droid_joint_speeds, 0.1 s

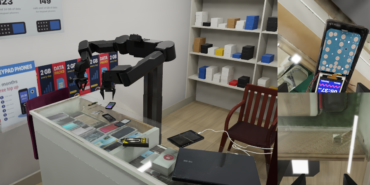R joints -64 70 86 -118 -87 -47 70, 440 -350 101, 0 0 -100, 1 -100 0, 35. L joints 73 5 -104 90 63 -38 -74, 375 -122 62, -1 -1 -100, -67 74 0, 63. Torso joints 0. Base. Camera 1605 1243 772, -71 -62 -34, -66 75 0

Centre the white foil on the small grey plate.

[0.00, 0.00, 0.00, 0.00, 0.00, 0.00, 0.00, 0.64, 0.01, -0.23, 0.06, -0.30, 0.48, 1.18, 0.07, 0.36, 0.000, 0.000, 0.000, 0.00]
